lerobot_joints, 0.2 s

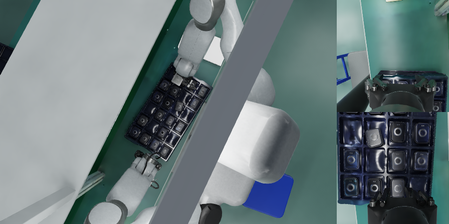R joints 64 60 -147 129 74 -21 0, 261 -251 90, 0 0 -100, 100 -7 0, 39. L joints 110 69 -41 -137 106 -23 0, 236 181 150, 0 -1 -100, 99 -12 1, 89. Camera 208 25 1480, 3 -6 -100, -90 -43 0
{"right_j1.pos": 64.3, "right_j2.pos": 59.9, "right_j3.pos": -146.8, "right_j4.pos": 129.2, "right_j5.pos": 74.4, "right_j6.pos": -21.4, "right_j7.pos": 0.3, "right_grip.pos": 43, "left_j1.pos": 110.3, "left_j2.pos": 69.2, "left_j3.pos": -41.2, "left_j4.pos": -136.7, "left_j5.pos": 105.5, "left_j6.pos": -22.9, "left_j7.pos": -0.1, "left_grip.pos": 99}

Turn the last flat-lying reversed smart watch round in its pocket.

{"right_j1.pos": 66.0, "right_j2.pos": 60.0, "right_j3.pos": -147.1, "right_j4.pos": 130.0, "right_j5.pos": 74.6, "right_j6.pos": -21.5, "right_j7.pos": -0.6, "right_grip.pos": 33, "left_j1.pos": 110.3, "left_j2.pos": 69.2, "left_j3.pos": -41.2, "left_j4.pos": -136.7, "left_j5.pos": 105.5, "left_j6.pos": -22.9, "left_j7.pos": -0.1, "left_grip.pos": 100}
